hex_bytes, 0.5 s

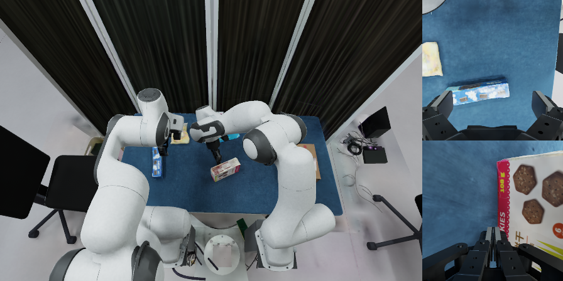R 29 1141 459, 25 77 -59, 32 -64 -70, 1. L -200 857 430, -1 100 -3, -5 -3 -100, 85. Camera 1173, -1 88 47, 100 1 0

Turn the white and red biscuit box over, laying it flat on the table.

8559CC586C2E7FE804D23800800800800800800001
